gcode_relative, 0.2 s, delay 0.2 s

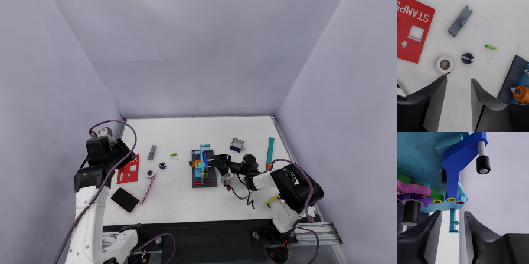R 335 -52 134, 24 97 -8, 32 0 95, 30. L 299 334 276, 77 8 -63, 37 -87 33, 32. Camera -55 41 878, 62 -2 -79, -4 -100 0

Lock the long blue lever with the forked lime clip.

T1 G91 G1 X0.0 Y0.0 Z0.0 A0.0 B0.0 C0.0 S29.4
T2 G91 G1 X25.9 Y-16.7 Z-24.6 A-8.9 B8.6 C6.3 S33.1
